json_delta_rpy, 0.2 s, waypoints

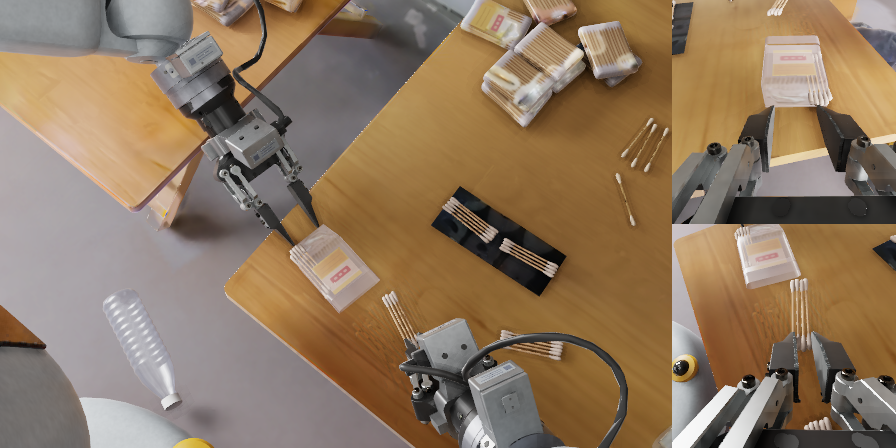R 375 -163 34, 30 65 -70, 90 -44 -3, 15. L 406 25 8, -17 -86 -48, -98 19 0, 36. Camera 126 -257 974, 30 24 -92, 63 -77 0

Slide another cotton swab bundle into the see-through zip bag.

{"right": {"position": {"x": -4.3, "y": -7.6, "z": -0.8}, "rotation": {"roll": -1.1, "pitch": -0.7, "yaw": 12.9}, "grip": 0.09}, "left": {"position": {"x": 1.4, "y": 1.3, "z": 0.0}, "rotation": {"roll": 0.1, "pitch": -0.1, "yaw": 0.0}}}
